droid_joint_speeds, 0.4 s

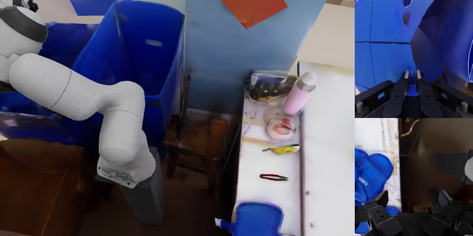R joints 0 -41 0 -154 1 112 45, 325 -245 297, -2 1 -100, -100 -1 2, 85. L joints 7 -44 127 -95 46 127 -14, -577 668 165, -16 8 -98, 99 -5 -16, 10. Camera 226 -124 1009, -9 52 -85, 98 18 0

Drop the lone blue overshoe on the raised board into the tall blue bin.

[0.00, 0.00, 0.00, 0.00, 0.00, 0.00, 0.00, 0.00, -0.10, -0.20, 0.13, 0.06, 0.17, 0.14, -0.08, 0.95]
